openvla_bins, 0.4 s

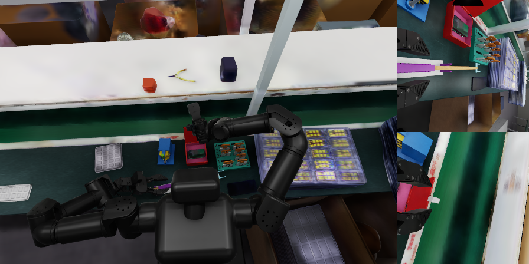R -19 -38 1196, -18 -12 98, 95 -29 14, 45. L -172 281 1200, 83 9 56, 22 86 -46, 49. Camera 1274, -2 -46 -89

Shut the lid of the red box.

127 119 148 129 150 168 103 128 128 128 128 128 128 119
